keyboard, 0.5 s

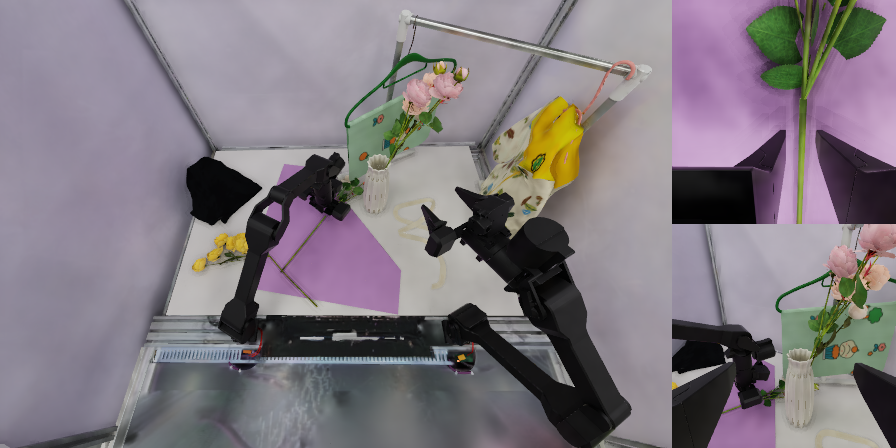R 206 464 313, -48 11 87, 87 1 49, 86. L -68 829 516, -1 100 -2, 83 0 -56, 21. Camera 855, -3 87 49, 100 3 0

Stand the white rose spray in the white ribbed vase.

L> f7 s1 x1
